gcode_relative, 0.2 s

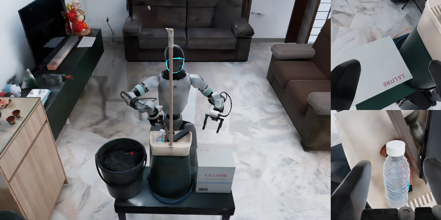R 234 -122 873, -12 30 -95, 41 88 22, 53. L 292 181 869, 66 -40 -63, -51 -86 1, 75. Camera 1514 -216 1900, -81 8 -58, 10 99 0

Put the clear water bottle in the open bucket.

T1 G91 G1 X-0.8 Y0.4 Z-2.1 A-0.2 B-0.2 C0.1 S52.9
